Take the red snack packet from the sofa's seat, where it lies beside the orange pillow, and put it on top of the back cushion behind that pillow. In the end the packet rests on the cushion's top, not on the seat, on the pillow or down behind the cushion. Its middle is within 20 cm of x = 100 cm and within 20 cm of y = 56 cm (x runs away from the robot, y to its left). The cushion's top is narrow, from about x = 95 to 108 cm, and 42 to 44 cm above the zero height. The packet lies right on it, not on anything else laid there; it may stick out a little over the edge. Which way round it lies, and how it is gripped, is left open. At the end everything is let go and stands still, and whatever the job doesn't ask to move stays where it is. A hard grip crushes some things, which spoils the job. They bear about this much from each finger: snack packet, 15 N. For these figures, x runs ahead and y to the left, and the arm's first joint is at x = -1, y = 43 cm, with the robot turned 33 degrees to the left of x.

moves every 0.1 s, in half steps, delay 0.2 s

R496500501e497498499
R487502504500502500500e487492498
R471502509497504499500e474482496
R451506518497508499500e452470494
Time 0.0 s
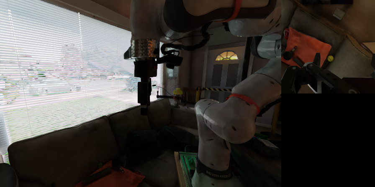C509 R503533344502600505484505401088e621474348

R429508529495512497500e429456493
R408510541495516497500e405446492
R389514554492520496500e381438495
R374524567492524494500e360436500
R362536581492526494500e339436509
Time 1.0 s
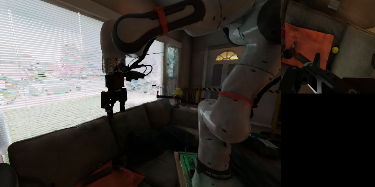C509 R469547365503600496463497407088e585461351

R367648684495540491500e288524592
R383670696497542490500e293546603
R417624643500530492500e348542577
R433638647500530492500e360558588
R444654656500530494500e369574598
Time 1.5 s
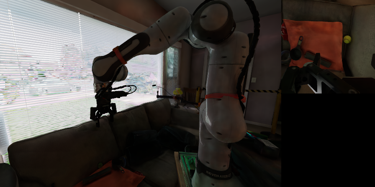C509 R450574397505599490442495419088e552463364

R460686680503536495500e368596615
R473646641503528495500e401580592
R492668647502528493500e406598601
R506682651502530493500e413614605
R526710664504534492500e419634616
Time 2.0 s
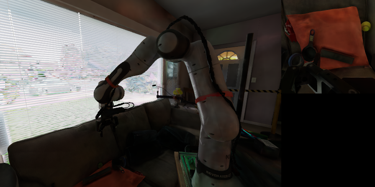C509 R446601421506599488429496430088e532474379

R523662627504526492500e440608590
R538674622504524492500e449620591
R551680616504526492500e461628588
R571696618506528492500e470640591
R590708614506528492500e481652592
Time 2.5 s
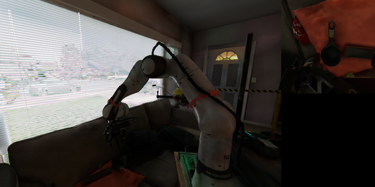C509 R455638446508599487417500444088e521496398

R599706601506526492500e491654585
R598690585504522492500e500646573
R586666567505520494500e506632559
R574640554505516494500e510614545
R559612542505514496500e511594534
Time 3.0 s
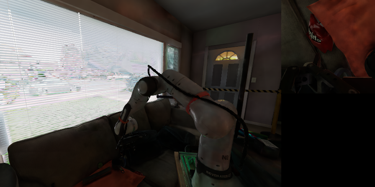C509 R475672460511598487410504456088e519517411

R542584535505510496500e510574524
R524554528506508498500e509550516
R507526523506504498500e505530509
R498508520
R495500518
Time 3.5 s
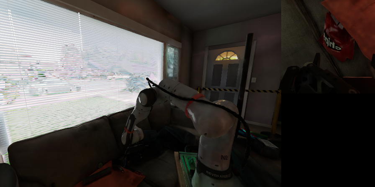C509 R487691464512598487408507463088e520532417

R495498516
R496498514
R499500511
R502502506
R503504503
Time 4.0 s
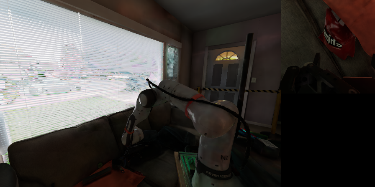C509 R486691466513599488407508463088e520533418

R503504501
hold
hold
hold
hold
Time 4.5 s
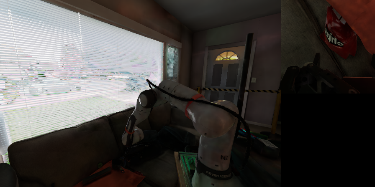C509 R486692467513599489407508464088e521535418

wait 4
R501516504492506500500
R503534510486510502500
R502560514476516503500
R502580518470520505500
R497596518469520508500
R490604514472520511500
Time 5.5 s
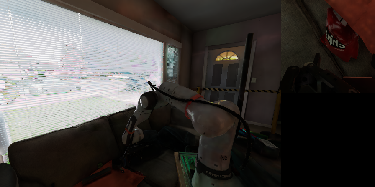C509 R488695467514597481406507467088e523540420

R483600505480512510500
R479594498488506510500
R475580493495502510500
R472566490497500509500
R474548491497500509500
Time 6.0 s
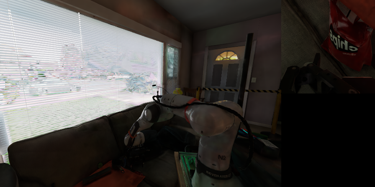C509 R491710469511594468403503476088e531561422

R477534495498498507500
R484520495498498507500
R488510495498498507500
R498506494498498507500
R506504494498498507500
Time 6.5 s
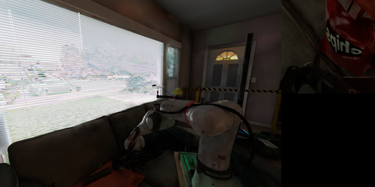C509 R490718468510594467403502477088e532571419

R518504497498498507500
R529504499498498507500
R537504503497498505500
R543500503497498505500
R544498505
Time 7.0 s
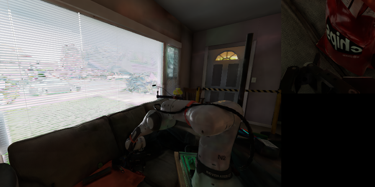C509 R493719469509594467403501477088e534572420

R542496506
R534494502
R528494502
R523492499
R521492500
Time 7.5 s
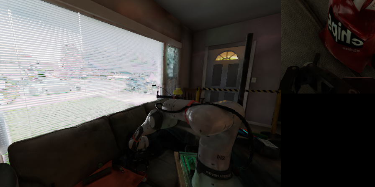C509 R500719471509594466403501478088e537571422

R516492499
R516492499
R517492501
R516492499
R512492498
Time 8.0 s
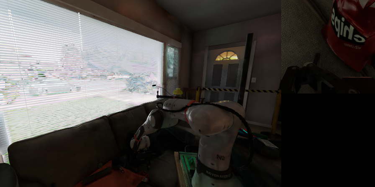C509 R503720472509594466403501477088e538570423

R507492496
R503490495
R501490496
R501490496
R501490496
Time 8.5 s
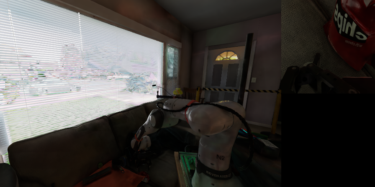C509 R505720472509594466403501478088e538570423

R502492493
R503494489
R503498489
R500502492
R498502494
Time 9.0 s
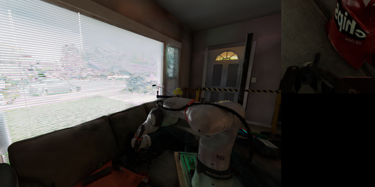C509 R505718473507594466403499476088e538568424

R497504499
hold
hold
R499502504
hold
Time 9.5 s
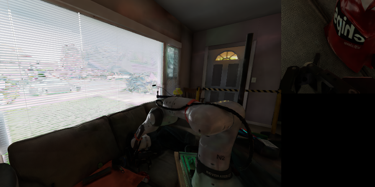C509 R505718472508594466403499476088e537567424

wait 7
R501504497
R501504497
R499492496504504499500
R496478495510508497500
R494460487517512495500
R494442473523516493500
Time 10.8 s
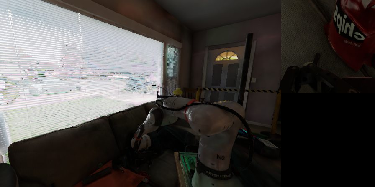C509 R504718473507595468403499477088e536565424

R498430454526518490500
R504422438527520487500
R513430422519516488500
R520440416512510490500
R524450430506506492500
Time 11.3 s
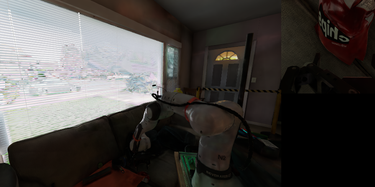C509 R501714471506598482401504487088e531555424

R526468444503504495500
R524482457
R520490464
R514492471
R509494476
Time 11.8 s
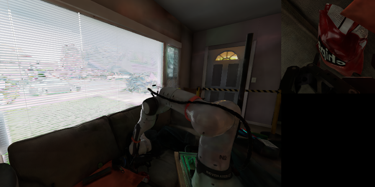C509 R503711461509599485401507490088e526547422

R506496479
R504502480
R502504480
R501506483
R501510483
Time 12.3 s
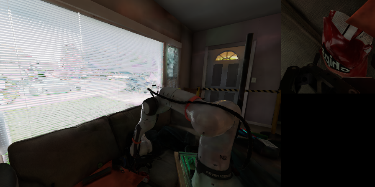C509 R504712459509598485401508490088e526547422

R500506485
R498504488
R495500491
R496498493
R496498493
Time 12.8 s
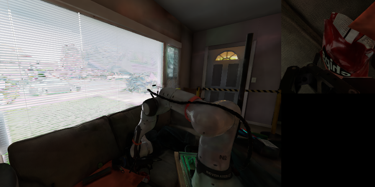C509 R505714458509598485401508490088e526548422

R496498493
R496498493
R498498492
R500498494
R503498495
R503498497
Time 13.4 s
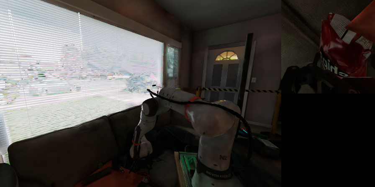C509 R504714457509599486401508491088e525548421

R502496499
R500496500
R500496500
R500496500
R500496500
R500496500
R500496500
R500496500
R500496500
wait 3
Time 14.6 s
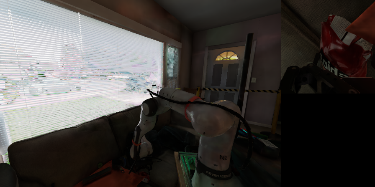C509 R504714457509599486401508491088e525548421

hold
hold
R500500500500500500490
R500500500500500500490
R500500500500500500492
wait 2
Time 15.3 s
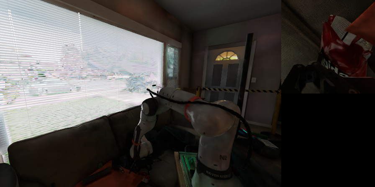C509 R504713457509599486401508491078e525547421

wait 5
R503498501
R506492505
R518490511
R529486518
R534478521
R534470521
R526452515
R516436510500494500500
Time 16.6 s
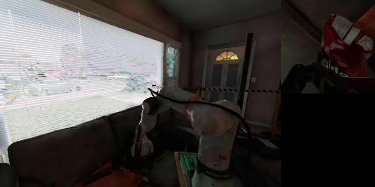C509 R508712459509599485401508493079e527545422

R508416504500492500500
R504400501500492500500
R505392496499492498500
R506390494499492498500
R510418491499492498500
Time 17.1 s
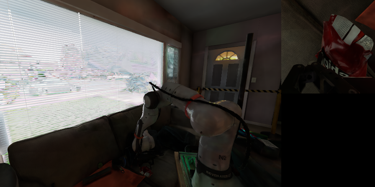C509 R509702461508599486400507494079e528536423

R512446490499492496500
R512470490497492497500
R510486493497492497500
R507492496499492496500
R506494498499492496500
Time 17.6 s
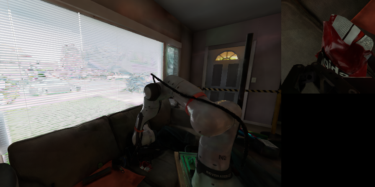C509 R509691461508599486400507494079e529525422

R504492501499494498500
R501494502
R501494502
R501498502
R503500501
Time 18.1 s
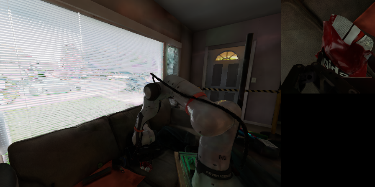C509 R510690460509599486401508491079e528524422

hold
hold
hold
hold
hold
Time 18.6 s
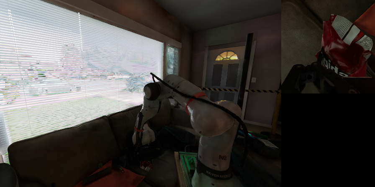C509 R510690460509599486401508490079e528523422

R492476502504494501500
R487448506509490501500
R473414508514482504500
R464390511519476507500
R447370512523470507500
R437360513528466508500
R425358515530464507500
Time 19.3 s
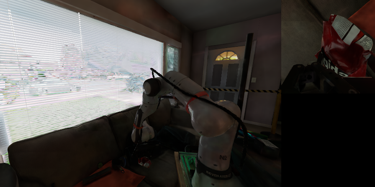C509 R505677463509599494402507480079e527514417

R419362517530462507500
R412370519530460509500
R407376525530458509500
R403384531533458511500
R398390534533458511500
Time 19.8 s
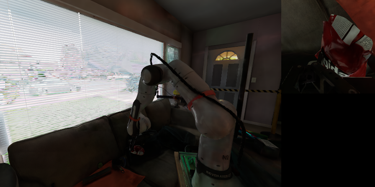C509 R490655467504599511409508460079e524499405

R390396537533456511500
R386402538533456511500
R382406544535454510500
R375408550535454510500
R368414554535454510500
